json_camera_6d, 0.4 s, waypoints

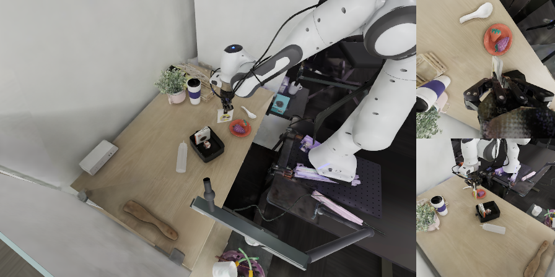R 93 -152 944, 0 55 83, 28 80 -53, 14. Camera 887, 0 -53 -85
{"arm": {"position": [0.093, -0.152, 0.944], "rotation": [0.960, -0.231, 0.157, 0.279, 0.800, -0.530], "gripper": 0.014}}

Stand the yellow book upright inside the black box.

{"arm": {"position": [0.053, -0.055, 0.868], "rotation": [0.835, -0.462, 0.299, 0.550, 0.709, -0.441], "gripper": 0.000}}
